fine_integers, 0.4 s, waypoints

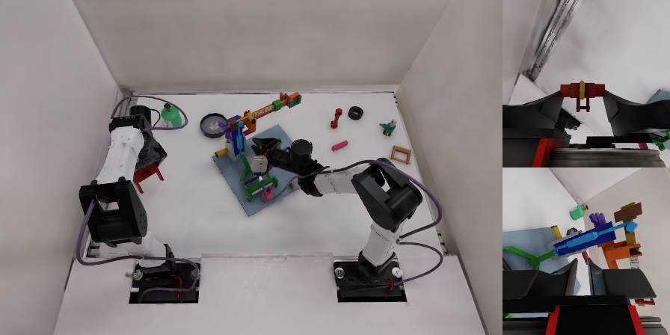R 379 35 154, 46 88 -11, 48 -14 87, 20. L 299 389 136, 15 40 -90, 69 -70 -19, 84. Camera -169 41 950, 50 1 -87, -1 -100 -1
37882,3488,15447,-11028,-20510,-20762,2019,29899,38857,13625,-25904,-10061,-4231,8393

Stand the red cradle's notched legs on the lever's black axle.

37848,3471,15507,-11038,-20522,-20772,2012,34813,37952,12308,-22422,-11684,-9227,4298
